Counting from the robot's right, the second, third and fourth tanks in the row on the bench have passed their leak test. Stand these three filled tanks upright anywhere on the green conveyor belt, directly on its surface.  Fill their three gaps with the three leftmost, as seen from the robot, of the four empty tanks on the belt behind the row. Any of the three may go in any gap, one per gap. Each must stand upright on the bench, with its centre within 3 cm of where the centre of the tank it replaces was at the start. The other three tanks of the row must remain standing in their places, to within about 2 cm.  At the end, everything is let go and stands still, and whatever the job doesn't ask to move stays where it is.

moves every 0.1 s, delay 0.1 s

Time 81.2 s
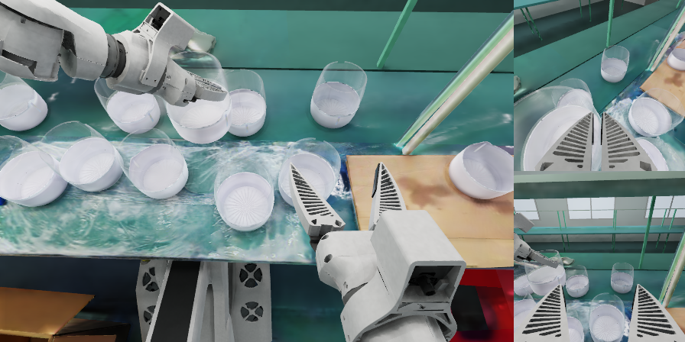C563 R529587290499536593600501501119e532612162 L481612353544577546571502429013e370514278 E500530

L503490503
L502490503
L502490504
L502492503
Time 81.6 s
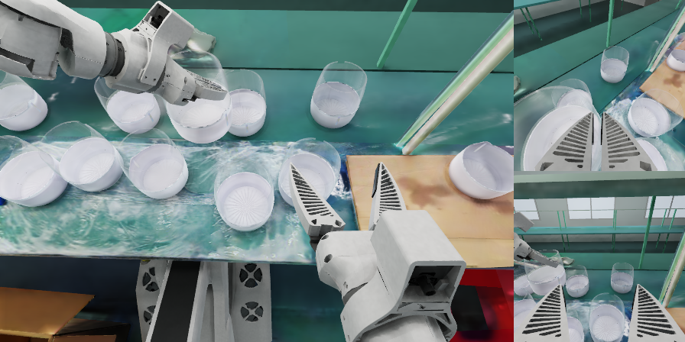C563 R529587290499536593600501501119e532612162 L481611353544577546571501429013e369514278 E500530

L502495502
L501496502
L501497502
L501498501
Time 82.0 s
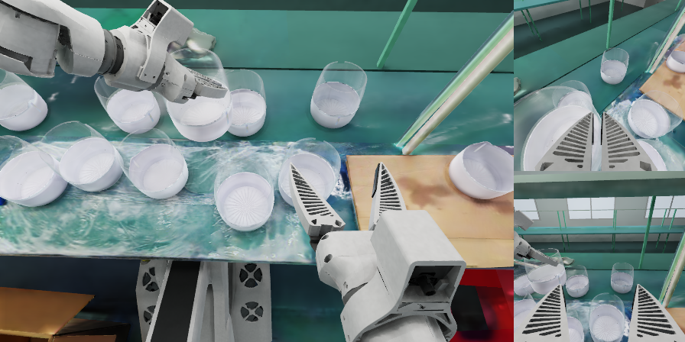C563 R529587290499536593600501501119e532612162 L481610353545576547571501430013e369514278 E500530

hold
hold
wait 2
L496495505
L493491512
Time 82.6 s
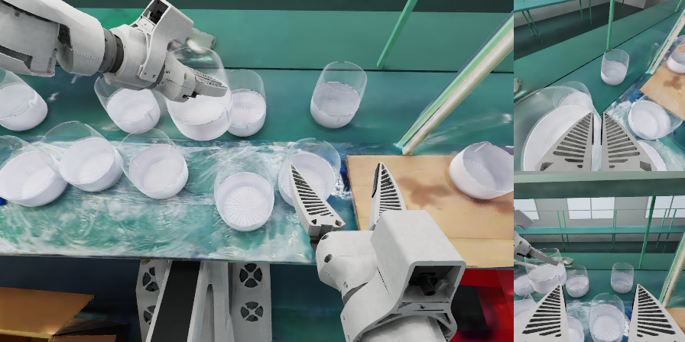C563 R529587290499536593600501501119e532612162 L482609353545576547571501429013e369513278 E500530

L486490522500498500490
L482493527
L480498529500497501490
L480501530500497501490
